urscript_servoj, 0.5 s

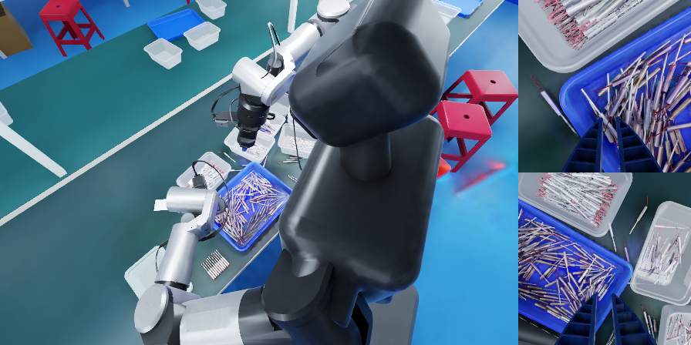R joints -73 -73 65 -129 103 -78 150, 329 -176 218, 19 5 -98, 26 -97 0, 15. L joints -54 38 -64 -96 -125 -69 -115, 360 31 56, 12 -25 -96, -66 -74 11, 13. Camera 62 257 917, 22 -45 -86, -90 -44 0
servoj([-1.2685, -1.2718, 1.1377, -2.2429, 1.7991, -1.3623, 2.6177]) # right
rq_move(218) # right
servoj([-0.9419, 0.6611, -1.1240, -1.6771, -2.1757, -1.1984, -2.0147]) # left
rq_move(223) # left

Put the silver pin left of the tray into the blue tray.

rq_move(220) # right
servoj([-0.9616, 0.6521, -1.0511, -1.5066, -2.0259, -1.2061, -1.9806]) # left
